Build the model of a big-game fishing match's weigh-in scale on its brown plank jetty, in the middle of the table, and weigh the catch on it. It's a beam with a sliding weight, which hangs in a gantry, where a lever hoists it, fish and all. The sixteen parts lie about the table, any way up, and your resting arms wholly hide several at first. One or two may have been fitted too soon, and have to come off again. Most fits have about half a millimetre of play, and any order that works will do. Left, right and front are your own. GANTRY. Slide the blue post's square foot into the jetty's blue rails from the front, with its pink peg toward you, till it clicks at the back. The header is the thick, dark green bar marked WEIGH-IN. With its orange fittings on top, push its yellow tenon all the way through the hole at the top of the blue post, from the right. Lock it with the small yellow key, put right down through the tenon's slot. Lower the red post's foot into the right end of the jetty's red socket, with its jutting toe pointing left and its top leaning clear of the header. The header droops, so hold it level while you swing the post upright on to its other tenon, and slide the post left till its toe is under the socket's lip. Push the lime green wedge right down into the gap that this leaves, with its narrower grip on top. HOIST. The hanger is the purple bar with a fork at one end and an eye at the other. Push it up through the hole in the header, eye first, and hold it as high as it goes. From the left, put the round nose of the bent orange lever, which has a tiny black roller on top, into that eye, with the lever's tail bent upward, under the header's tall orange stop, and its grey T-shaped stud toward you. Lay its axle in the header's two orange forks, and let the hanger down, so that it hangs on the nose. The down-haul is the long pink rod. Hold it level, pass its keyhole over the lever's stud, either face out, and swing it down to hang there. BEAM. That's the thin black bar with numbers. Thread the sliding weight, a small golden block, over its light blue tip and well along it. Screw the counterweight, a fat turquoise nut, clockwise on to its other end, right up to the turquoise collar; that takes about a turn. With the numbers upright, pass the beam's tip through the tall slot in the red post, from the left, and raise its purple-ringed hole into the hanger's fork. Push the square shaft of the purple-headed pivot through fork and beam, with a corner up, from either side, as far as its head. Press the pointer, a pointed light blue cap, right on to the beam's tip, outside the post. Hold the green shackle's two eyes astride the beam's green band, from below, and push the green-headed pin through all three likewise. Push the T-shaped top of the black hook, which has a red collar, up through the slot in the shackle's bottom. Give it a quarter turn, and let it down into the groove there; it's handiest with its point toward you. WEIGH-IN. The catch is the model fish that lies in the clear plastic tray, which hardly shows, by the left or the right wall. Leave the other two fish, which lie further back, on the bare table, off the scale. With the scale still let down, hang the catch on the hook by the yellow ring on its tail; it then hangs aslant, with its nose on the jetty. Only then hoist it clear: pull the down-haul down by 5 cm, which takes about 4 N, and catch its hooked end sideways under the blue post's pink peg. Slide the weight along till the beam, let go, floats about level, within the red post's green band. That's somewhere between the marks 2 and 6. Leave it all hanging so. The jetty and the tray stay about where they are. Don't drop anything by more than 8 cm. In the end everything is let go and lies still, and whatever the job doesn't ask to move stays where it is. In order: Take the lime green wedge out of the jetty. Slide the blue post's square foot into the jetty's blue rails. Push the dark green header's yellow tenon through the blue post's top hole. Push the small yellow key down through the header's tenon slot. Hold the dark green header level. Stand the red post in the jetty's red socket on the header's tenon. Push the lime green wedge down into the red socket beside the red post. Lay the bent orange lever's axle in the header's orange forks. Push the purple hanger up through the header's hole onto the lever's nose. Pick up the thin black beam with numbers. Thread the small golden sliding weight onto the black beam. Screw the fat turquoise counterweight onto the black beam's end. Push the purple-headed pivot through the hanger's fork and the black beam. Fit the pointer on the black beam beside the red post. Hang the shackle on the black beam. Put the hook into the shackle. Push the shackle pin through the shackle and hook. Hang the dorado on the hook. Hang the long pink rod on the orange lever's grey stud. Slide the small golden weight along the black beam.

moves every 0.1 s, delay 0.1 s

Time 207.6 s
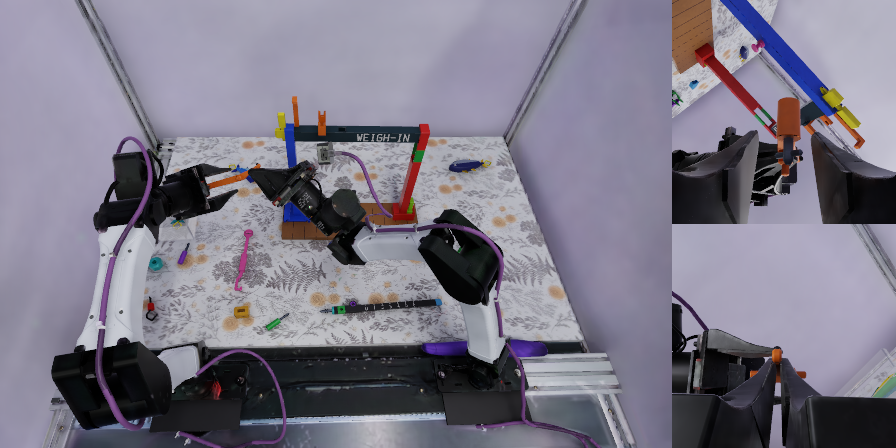C555 R460642385428457554518564575006 L448650382541554573471431567041

L501497501
L500497501
L499497500
L500498500
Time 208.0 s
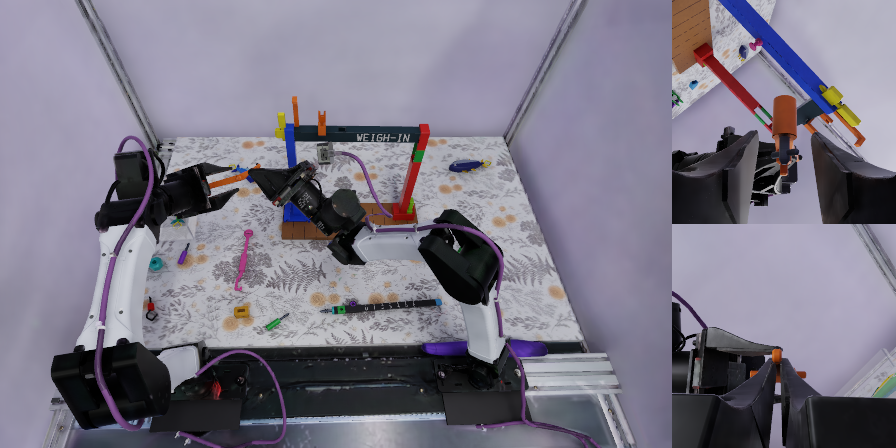C555 R460642385428457554518564575006 L449650382541554574472431566041

L500498500
L500498500
L500498500
hold
hold
L500498500
L500498500
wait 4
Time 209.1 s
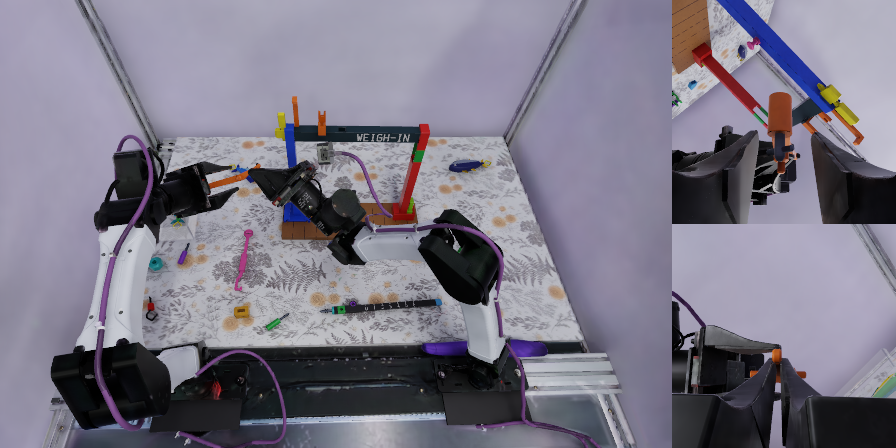C555 R460642385428457554518564575006 L449649382541553574472430566041

L500501499500500500460
L500501499500500500460
L500501499500500500474
L500500500500500500489
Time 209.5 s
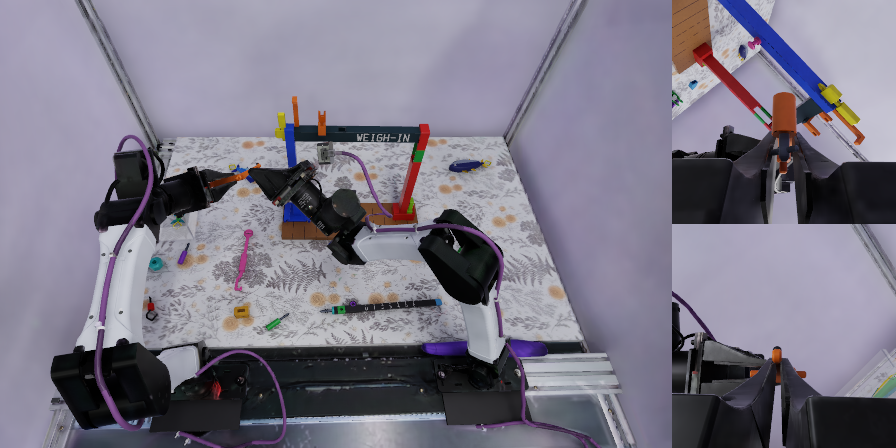C555 R460642385428457554518564575006 L449649382541554574472430566012

L500500500500500500489
L500500500500500500489
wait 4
R500500499500500500514
R500500499500500500514
R500500499500500500513
hold
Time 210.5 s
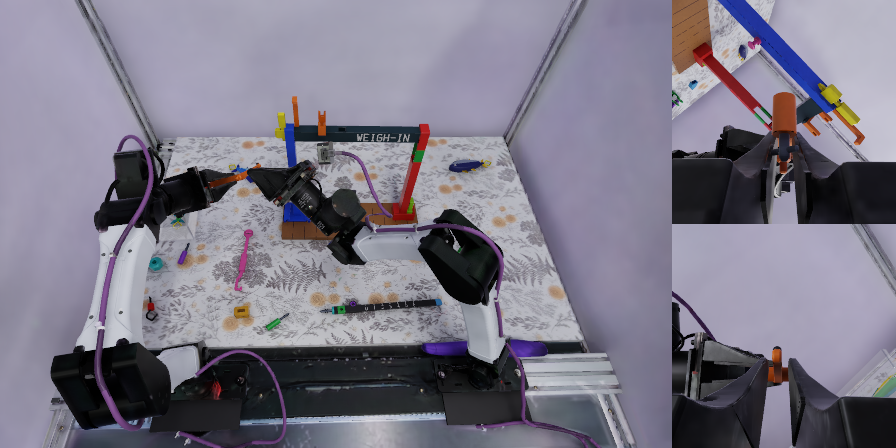C555 R460642385428457554518564575018 L449649382541554574472430566012

hold
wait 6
R511507492
R522514484
R522516483
